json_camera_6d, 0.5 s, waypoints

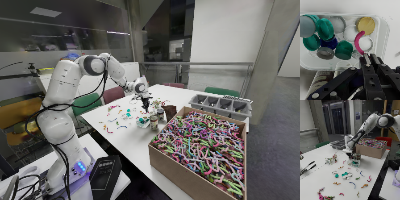R -29 110 1059, 15 92 36, 45 -39 80, 6. Camera 641, -7 -91 -41
{"arm": {"position": [-0.029, 0.110, 1.059], "rotation": [-0.880, -0.045, 0.473, 0.452, -0.387, 0.803], "gripper": 0.006}}

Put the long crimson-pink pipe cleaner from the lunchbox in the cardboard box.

{"arm": {"position": [-0.029, 0.023, 0.979], "rotation": [-0.885, -0.045, 0.463, 0.442, -0.396, 0.805], "gripper": 0.000}}
